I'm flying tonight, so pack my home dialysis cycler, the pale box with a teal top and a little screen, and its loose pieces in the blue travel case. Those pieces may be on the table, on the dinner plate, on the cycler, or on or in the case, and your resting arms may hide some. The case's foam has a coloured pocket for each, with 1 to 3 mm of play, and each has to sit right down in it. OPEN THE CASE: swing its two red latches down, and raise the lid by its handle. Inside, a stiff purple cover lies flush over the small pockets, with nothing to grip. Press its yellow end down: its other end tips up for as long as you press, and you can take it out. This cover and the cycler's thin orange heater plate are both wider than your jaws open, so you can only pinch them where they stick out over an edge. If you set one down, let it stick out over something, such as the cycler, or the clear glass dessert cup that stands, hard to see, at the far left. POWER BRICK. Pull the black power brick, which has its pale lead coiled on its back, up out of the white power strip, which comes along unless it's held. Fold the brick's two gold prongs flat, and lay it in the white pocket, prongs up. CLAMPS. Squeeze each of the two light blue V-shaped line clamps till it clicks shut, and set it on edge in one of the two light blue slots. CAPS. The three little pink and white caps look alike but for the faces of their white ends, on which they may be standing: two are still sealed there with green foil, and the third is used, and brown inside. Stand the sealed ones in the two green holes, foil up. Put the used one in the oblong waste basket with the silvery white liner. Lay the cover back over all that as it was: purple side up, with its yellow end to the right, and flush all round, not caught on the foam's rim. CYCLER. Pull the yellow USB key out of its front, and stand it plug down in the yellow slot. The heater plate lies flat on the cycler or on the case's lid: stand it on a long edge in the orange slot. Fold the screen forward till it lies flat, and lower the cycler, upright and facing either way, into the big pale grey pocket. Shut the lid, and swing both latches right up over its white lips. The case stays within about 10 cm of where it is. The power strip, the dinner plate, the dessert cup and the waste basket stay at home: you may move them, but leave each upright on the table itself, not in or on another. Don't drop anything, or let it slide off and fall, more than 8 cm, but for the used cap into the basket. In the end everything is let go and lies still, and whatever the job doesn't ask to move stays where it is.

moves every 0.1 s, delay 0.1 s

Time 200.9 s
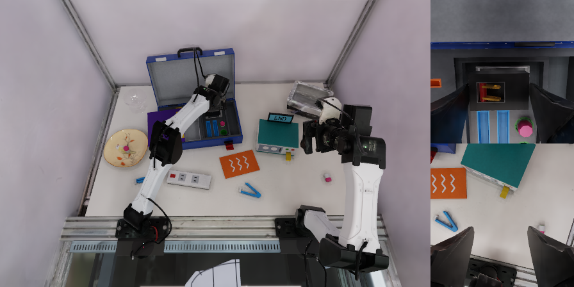C560 R575672354483570569597500524065 L490722431493576565599501510072

L500492498
L500493498
L500496498
L500500498
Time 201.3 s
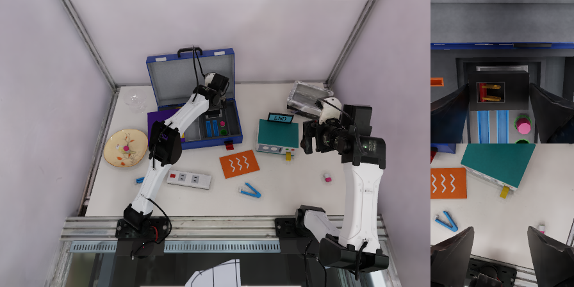C560 R575672354483570569597500524065 L490720431493575566599500510072

L500504498
L500505498
L500504498
L500504499
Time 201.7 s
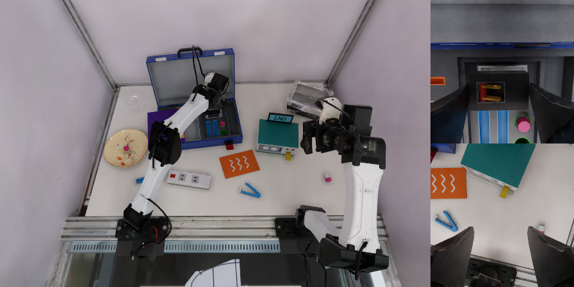C560 R575672354483570569597500524065 L490719431493575566599500510072

L500504499
L500504500
L500503500
L500503500
L499503500
L502504500
L505504500
L506503501
L506504502
L508504504
L508508505
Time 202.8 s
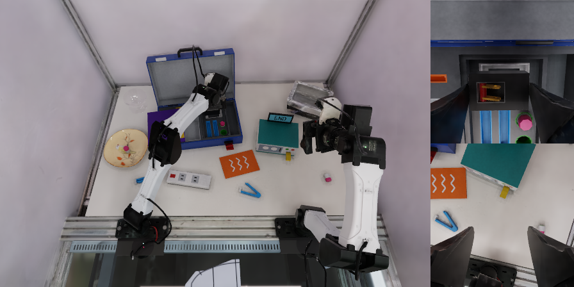C560 R575672354483570569597500524065 L489719430492576565599501510072

L507514504
L505515503
L505513503
L505513504
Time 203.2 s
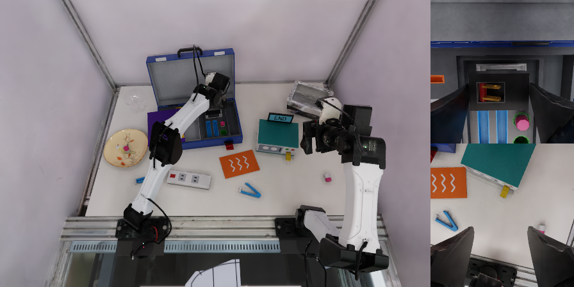C560 R575672353483570569597500524065 L490719430493575566599501510072

L504513504
L504513504
L504512504
L504510504
L505504504
L504496504
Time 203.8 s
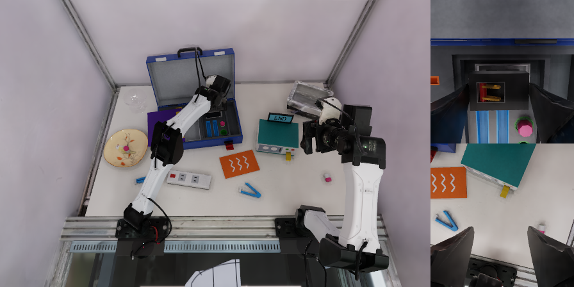C560 R575672353483570569597500524065 L490724430491577564599503511072

L503492504503501498490
L501493503
L500495502
L499496500
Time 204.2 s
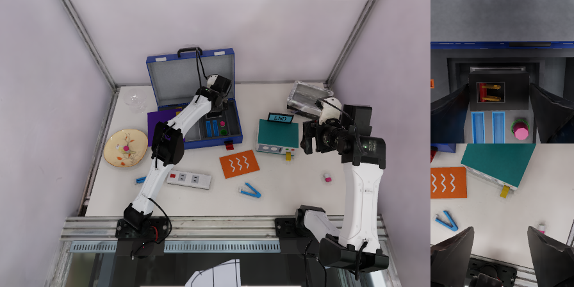C560 R575672353483570569597500524065 L492723431492575566599501511072

L498497499
L498497498
L499497498
L499498498
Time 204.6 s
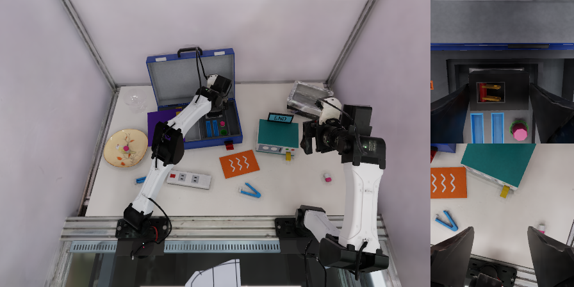C560 R575672353483570569597500524065 L492723432493575566599501511072

L499497498
L499497498
L500496498
L501493500
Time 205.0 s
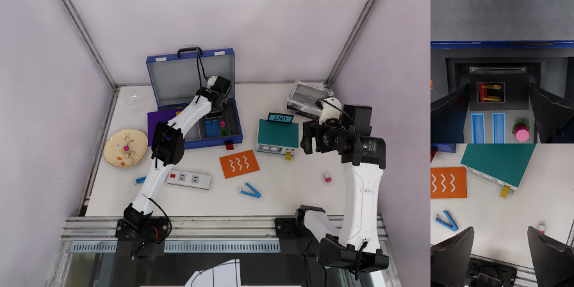C560 R575672353483570569597500524065 L492724431492576565599502510072

L501492500
L500494500
L501496500
hold
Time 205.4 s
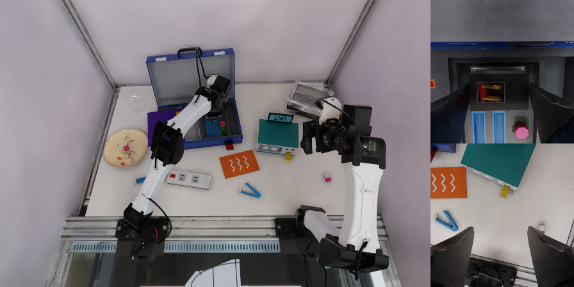C560 R575672353483570569597500524065 L492723431493575566599501510072

hold
L500502500
L500502500
L498503501499499500490
L496504502
L496505502
L496507501
L497511501
L497515501
L497517502
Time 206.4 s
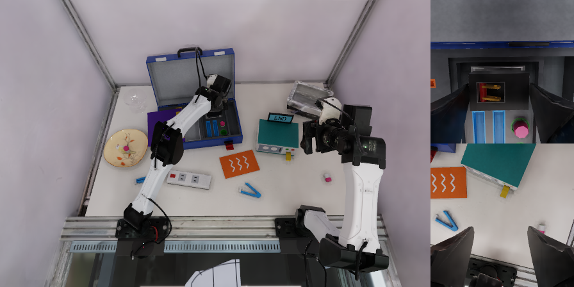C560 R575672353483570569597500524065 L492723431493575566599501510072

L497515503
L498513503
L497513502
L498513501
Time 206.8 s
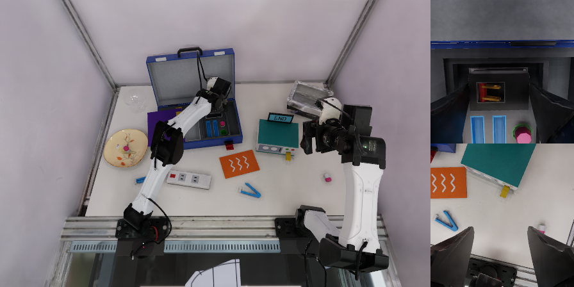C560 R575672353483570569597500524065 L492727431492575566599501510072

L497513501
L497511501
L497509501
L497509501
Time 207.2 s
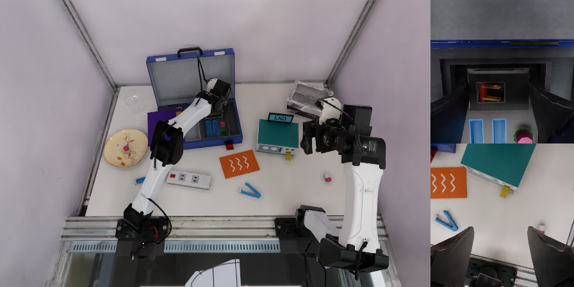C560 R575672353483570569597500524065 L492728431493575566599501510072

L497509501
L498509501
L497509501
L497509501
L498508501
L498508501
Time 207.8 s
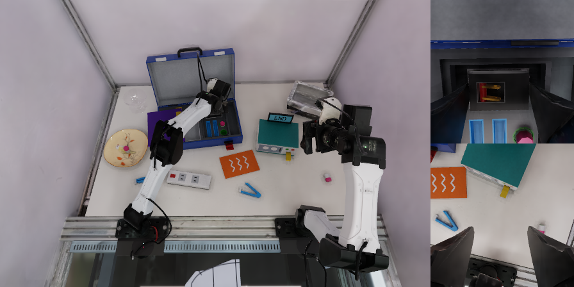C560 R575672353483570569597500524065 L492728431493575566600501510072

L498508501
L498508500
L498508500
L498508500
L498508499
L498507499
L498507499
L498507499
L498507500
L499507500
L499507499
L499507500
L498506500
L499506499
L499507499
L499501499
L499495499
L499490499
L498484499
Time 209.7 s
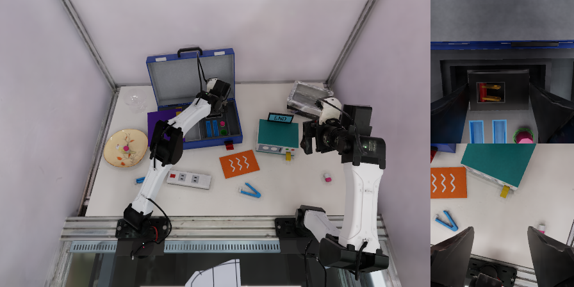C560 R575672353483570569597500524065 L491728432493574566600500510072

L498479499
L498474499
L499474499
L500474499
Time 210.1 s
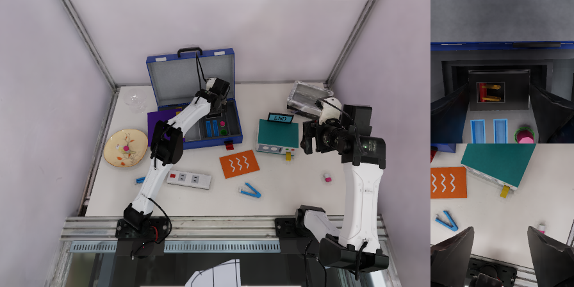C560 R575672353483570569597500524065 L491728432494576565600500510072

L500476499
L500477499
L500478499
L500478499
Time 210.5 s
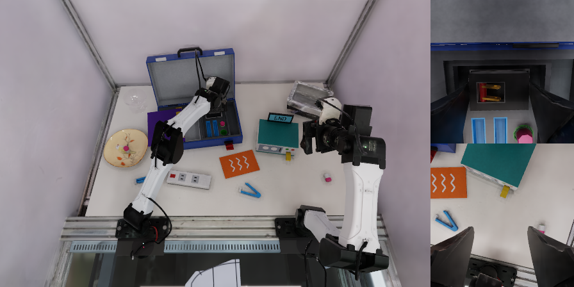C560 R575672353483570569597500524065 L491727432493577564599500510072

L500480499
L500485499
L500490499
L501492499
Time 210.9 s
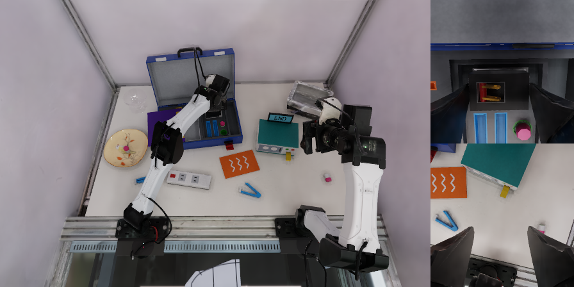C560 R575672353483570569597500524065 L491724432493576564599501511072

L502492500
L503492501
L503492501
L502492501
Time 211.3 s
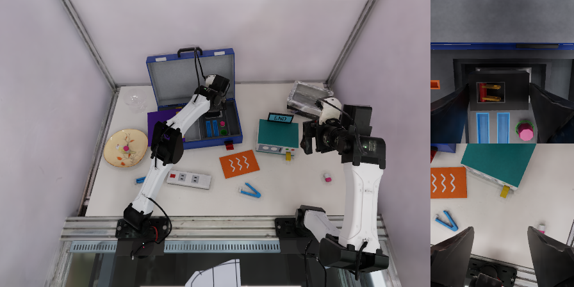C560 R575672353483570569597500524065 L490724431491576564599502511072

L502493501
L501493501
L501493502
L501493502
L501494501
L501496501
L501497501
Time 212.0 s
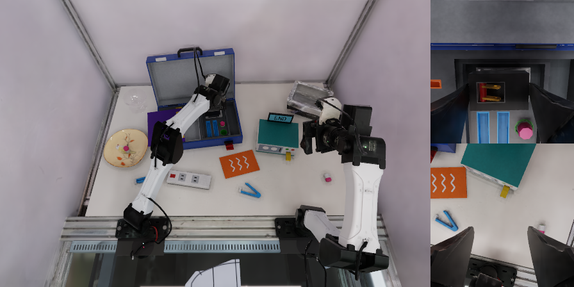C560 R575672353483570569597500524065 L490722432492576565599501511072

hold
L501504500
L500505500
L500505500
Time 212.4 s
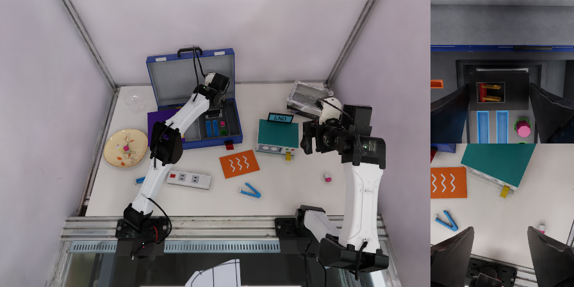C560 R575672353483570569597500524065 L490721432492575566599500511072

L500505499
L500505499
L500505499
L502506498
L505506497
L505506497499501501490
L506506497
L507507497500501501490
L505507498
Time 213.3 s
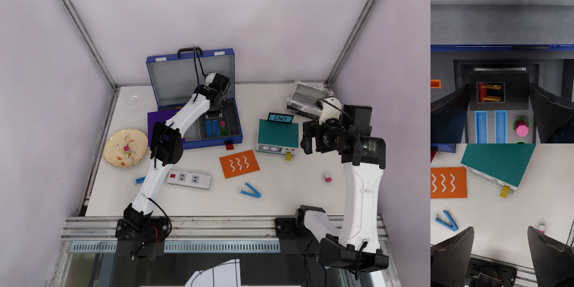C560 R575672353483570569597500524065 L491721432493575566599500511072

L503507498
L501507498
L500505499
L500503499
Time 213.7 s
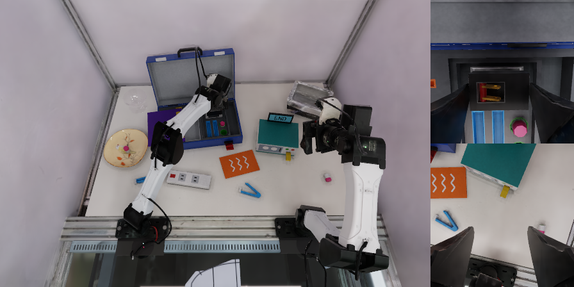C560 R575672353483570569597500524065 L492722431493575566600500510072

L500502499
L501502499
L501502499
L501503499
L500503499
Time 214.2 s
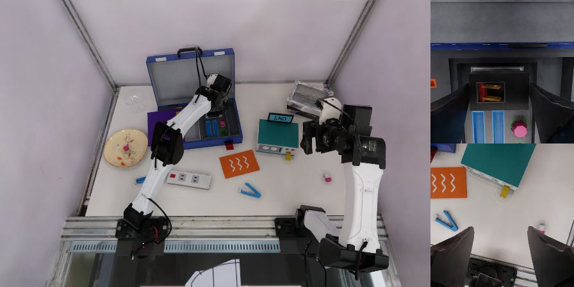C560 R575672353483570569597500524065 L492722431493574566599501510072

L500502500
L499503500
L499502500
L499502500
L496503501
L494505502
L493507502
L495505502500499500490
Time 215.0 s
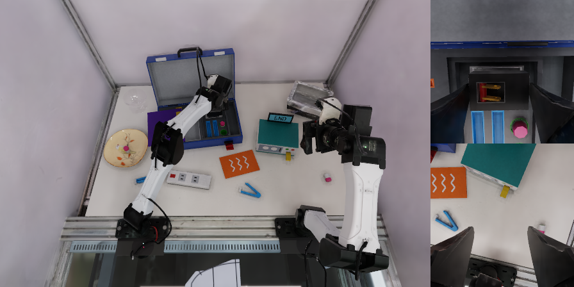C560 R575672353483570569597500524065 L492723431492575566600502510072

L498503503
L498503502
L497505502
L498506501
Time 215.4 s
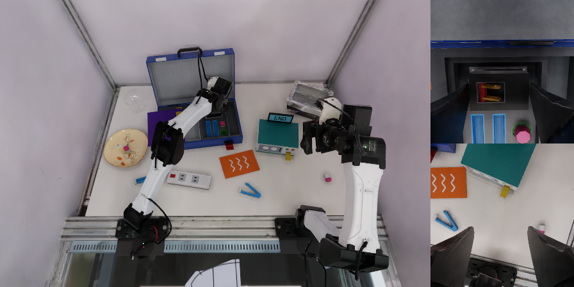C560 R575672353483570569597500524065 L492726431491575566599502510072

L499506501
L499505501
L499503501
L499502500
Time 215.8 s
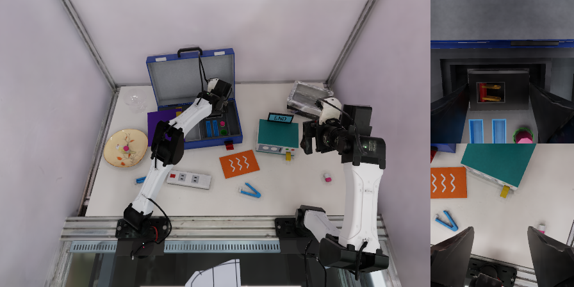C560 R575672353483570569597500524065 L492728431491574566599503510072

L499502500
L499502500
L499502500
hold
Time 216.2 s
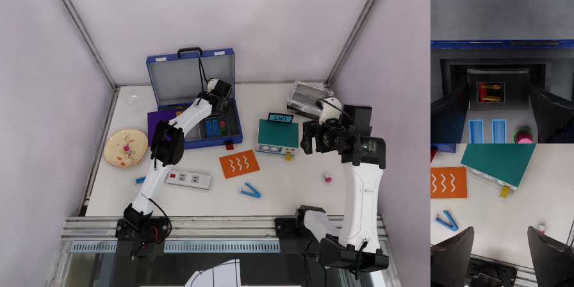C560 R575672353483570569597500524065 L492728431491574567599502510072

L499501500
hold
hold
hold
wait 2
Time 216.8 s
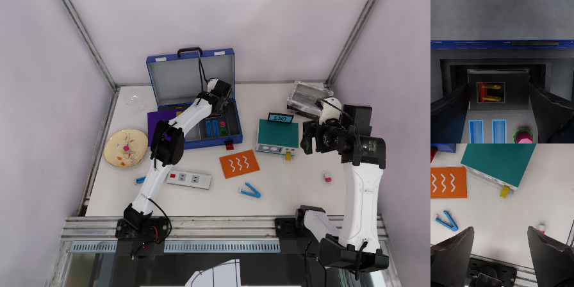C560 R575672353483570569597500524065 L492728431492574567599502510072

hold
hold
hold
L499501499500500500514
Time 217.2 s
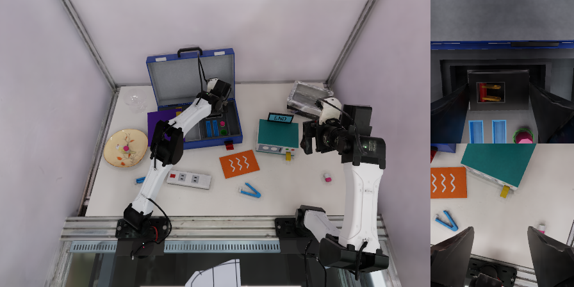C560 R575672353483570569597500524065 L492728432492574567599501510072

L499501499500500500509
L499501499499500500509
hold
hold
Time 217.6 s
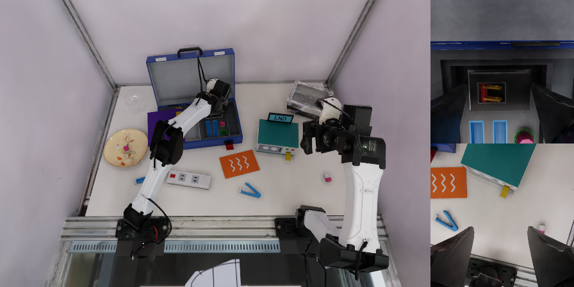C560 R575672353483570569597500524065 L491728432493574567599501510082

hold
L500490499
L500479499
L500473500
L500474500
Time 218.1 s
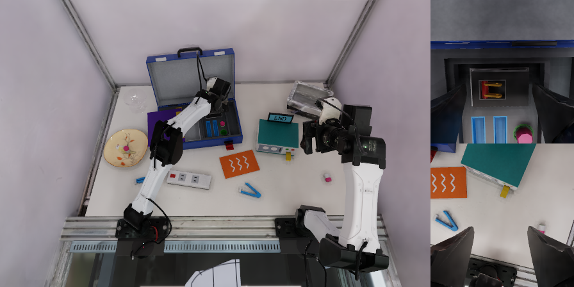C560 R575672353483570569597500524065 L491724432493574567599500510082

L498490497498500501494
L497504495497500503494
L496511496496500503476
L496510498497500502480
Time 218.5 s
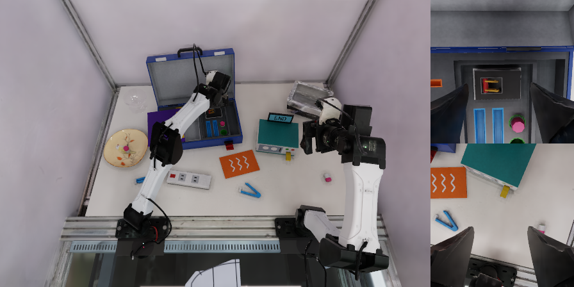C560 R575672353483570569597500524065 L492717432494573568599499510073

L496509499498500502468
L496508500498500502480
L497508500498500502468
L497508500498500502480
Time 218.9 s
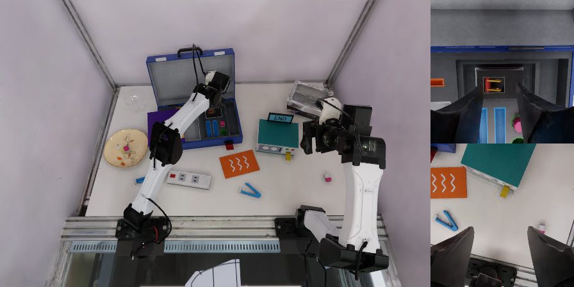C560 R575672353483570569597500524065 L491717432493574567599500510035

L497508500499500502469
L497508500499500501481
L498511500499501501490
L498513500
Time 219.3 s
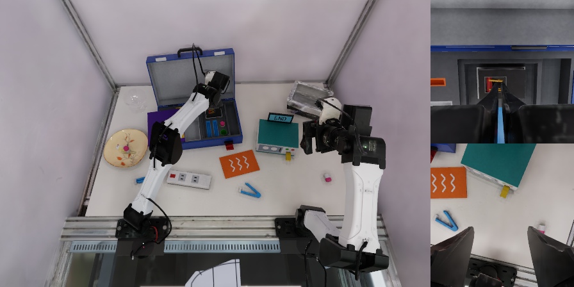C560 R575672353483570569597500524065 L490718432493574566599500511000

L499511502
L501504504
L502498505503500499500
L502495505503500499500
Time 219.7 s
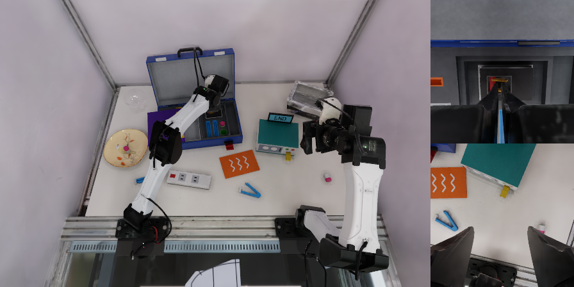C560 R575672353483570569597500524065 L489723431492576564599502511000

L502496504
L502496504
L502496504
L501496504
L501497503
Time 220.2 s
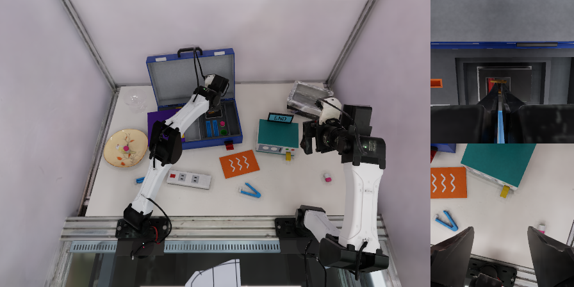C560 R575672353483570569597500524065 L490723431492576565599501511000

L501497502
L500498501
hold
hold
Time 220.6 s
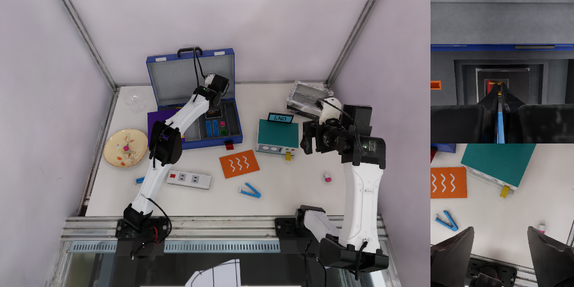C560 R575672353483570569597500524065 L490722432493575566599500511000

hold
L499501500
L500503500501500501500
L499505500
L499508500
L499508499
L499506500
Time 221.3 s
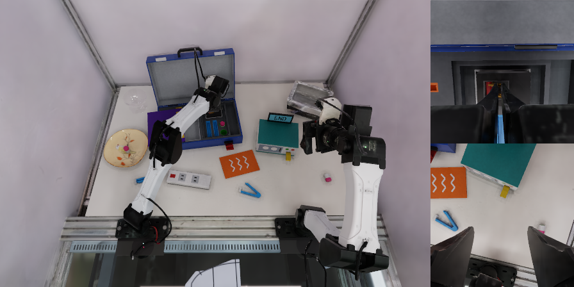C560 R575672353483570569597500524065 L490724432493575566599501510000

L499508500
L499510501
L499508501
L499507500
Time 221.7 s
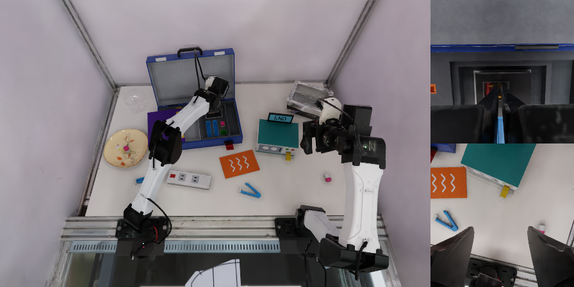C560 R575672353483570569597500524065 L490725432493575566599500510000

L499506500
L499506500
L499505500
L499505500
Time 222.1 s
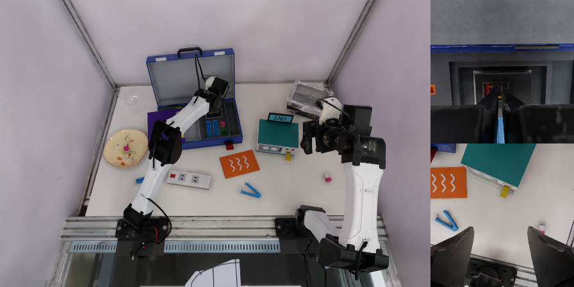C560 R575672353483570569597500524065 L490726432493574566600500510000

L499505500
L499505500
L499505500
L499505500
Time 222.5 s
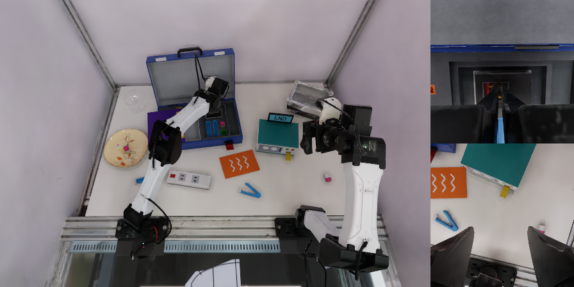C560 R575672353483570569597500524065 L490726432493574567599500510000

L499505500
L499504500
L499504500
L499504500
L499492500
L499480500
L499468499
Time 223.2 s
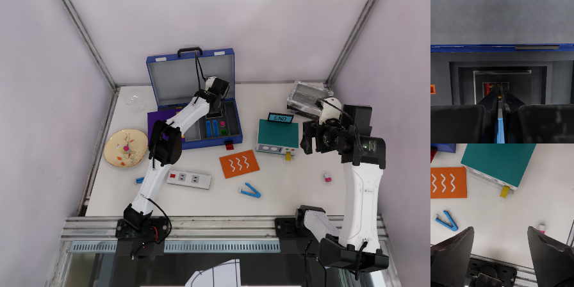C560 R575672353483570569597500524065 L490725432493574567599501510000

L499459499
L497471495
L495489491495501503500
L493507488492501504500
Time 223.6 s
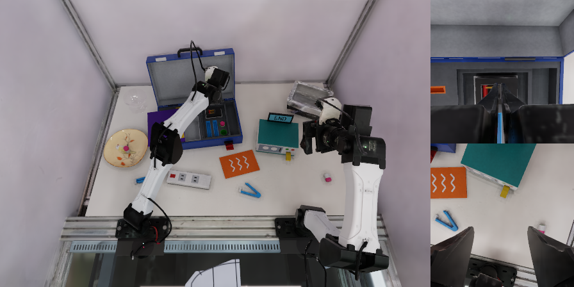C560 R575672353483570569597500524065 L492712435495570571599497511000

L495511488492501504500
L496508491494501503500
L497503493496501502500
L498499495
